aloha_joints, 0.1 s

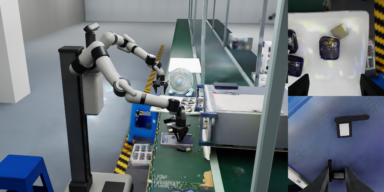R joints -39 24 -24 -55 -61 -48 -72, 534 -245 21, 0 0 -100, 62 78 0, 17. L joints -46 71 -57 -123 -15 28 -71, 398 235 129, 0 0 -100, -98 20 0, 56. Camera 480 -1756 828, -9 93 -34, 100 10 0
[-0.811, 1.247, -0.999, -2.142, -0.262, 0.496, -1.241, 0.62, -0.677, 0.418, -0.417, -0.954, -1.063, -0.838, -1.250, 0.19]

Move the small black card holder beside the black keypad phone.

[-0.811, 1.247, -0.999, -2.142, -0.262, 0.496, -1.241, 0.63, -0.681, 0.443, -0.435, -0.986, -1.019, -0.826, -1.272, 0.16]
